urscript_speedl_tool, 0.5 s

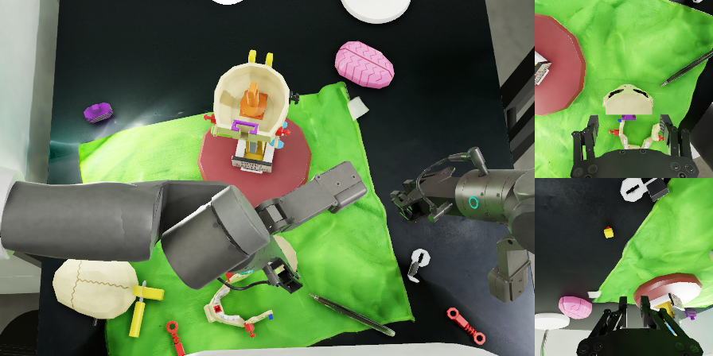R 182 789 232, -37 88 30, -77 -11 -63, 16. L 12 778 151, 22 97 14, 51 1 -86, 72. Camera 891, 0 95 31, 100 0 0

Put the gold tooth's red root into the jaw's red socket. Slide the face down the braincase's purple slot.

speedl(in_tool([0.044, -0.020, 0.011, 0.02, -0.02, -0.14]), a=5) # right
rq_move(199) # right
speedl(in_tool([0.000, 0.000, 0.000, 0.00, 0.00, 0.00]), a=5) # left
rq_move(1) # left
